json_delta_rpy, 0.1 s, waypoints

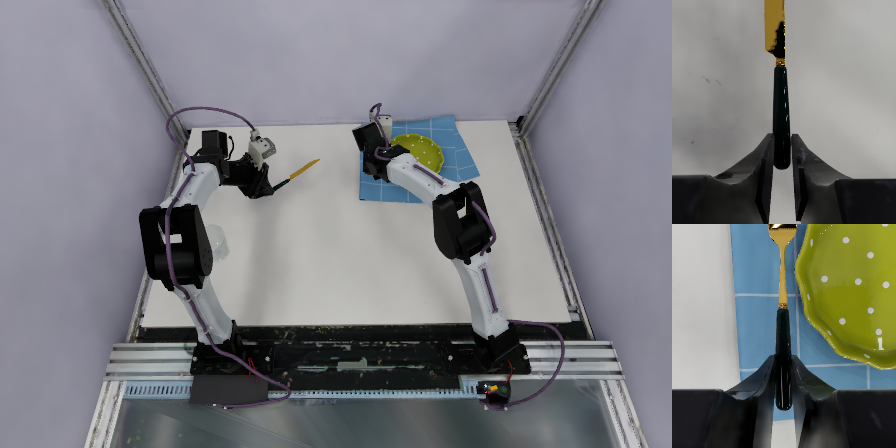R 544 -70 80, 74 -11 -66, -10 -99 4, 14. L 438 238 117, 40 -66 -64, -80 -60 12, 14. Camera -162 26 955, 50 3 -87, 0 -100 -3

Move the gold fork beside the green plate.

{"right": {"position": {"x": 14.3, "y": 6.7, "z": -24.9}, "rotation": {"roll": 1.2, "pitch": -0.9, "yaw": 4.0}, "grip": 0.00}, "left": {"position": {"x": -0.2, "y": 0.0, "z": 0.7}, "rotation": {"roll": 0.4, "pitch": -0.2, "yaw": 0.6}, "grip": 0.00}}
